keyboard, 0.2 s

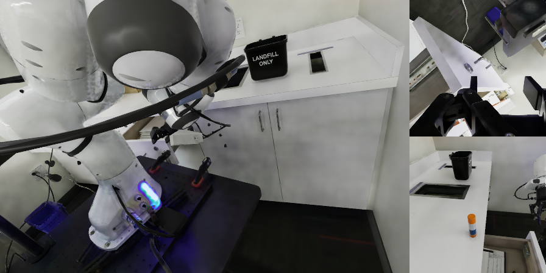R -323 391 700, -77 57 29, -61 -54 -58, 58. Camera 374, -16 51 84, 95 30 0

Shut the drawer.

> a3 f11 w6 x22
